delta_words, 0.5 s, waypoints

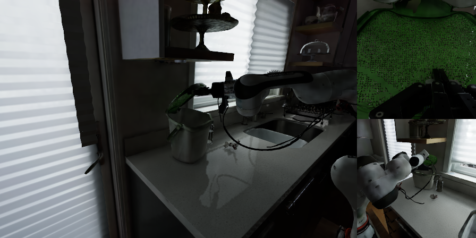R 59 121 857, -92 14 36, -37 0 -93, 0. Camera 720, 1 29 96, 100 -2 0

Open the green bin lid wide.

R left 47 down 18 away 28 tipnear 1 cw 1 tipright 2 open 1
